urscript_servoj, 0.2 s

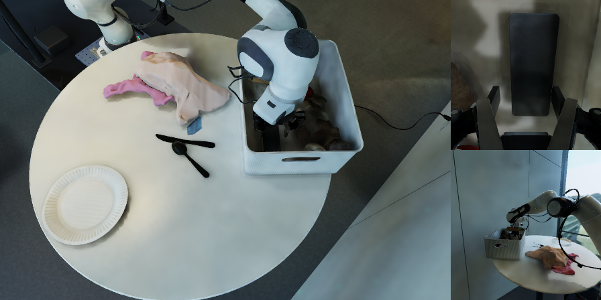R joints 8 35 -8 -78 4 113 47, 725 20 43, 0 0 -100, -74 -68 0, 66. Camera 904 -405 778, -30 35 -89, 75 67 1
servoj([0.1355, 0.6169, -0.1454, -1.3548, 0.0766, 1.9775, 0.8153])
rq_move(65)

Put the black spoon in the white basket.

servoj([0.1367, 0.6019, -0.1444, -1.3422, 0.0722, 1.9524, 0.8127])
rq_move(63)
